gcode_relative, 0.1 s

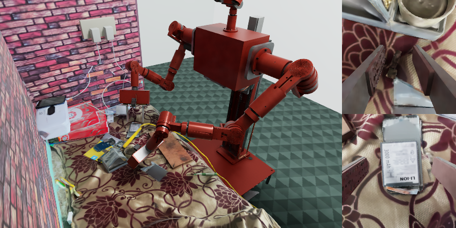R 420 -235 62, 25 33 -91, 80 -60 0, 78. L 547 30 25, 17 -50 -85, -94 -33 0, 33. Camera 819 717 793, -46 -68 -56, -83 56 0

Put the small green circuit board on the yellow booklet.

T1 G91 G1 X-2.4 Y4.1 Z2.8 A0.0 B0.0 C0.0 S42.9
T2 G91 G1 X0.0 Y0.0 Z0.0 A0.0 B0.0 C0.0 S30.9
